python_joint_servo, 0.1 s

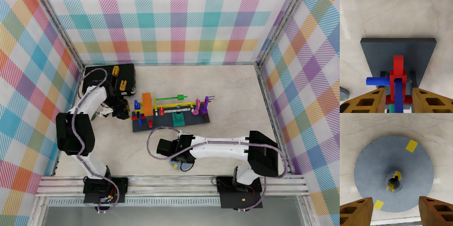R joints 74 91 61 -57 15 78, 118 -49 76, 26 -3 -97, -8 -100 1, 46. L joints -5 100 77 -62 21 -103, 331 218 105, 4 -37 -93, 99 13 -1, 26. Camera -163 1 960, 50 1 -87, -1 -100 -1
right.servo_j([1.292, 1.588, 1.066, -1.001, 0.258, 1.361])
right.gripper.move(0.046)
left.servo_j([-0.080, 1.746, 1.341, -1.077, 0.372, -1.801])
left.gripper.move(0.026)

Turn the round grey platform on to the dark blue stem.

right.servo_j([1.275, 1.603, 1.028, -0.934, 0.258, 1.344])
right.gripper.move(0.047)
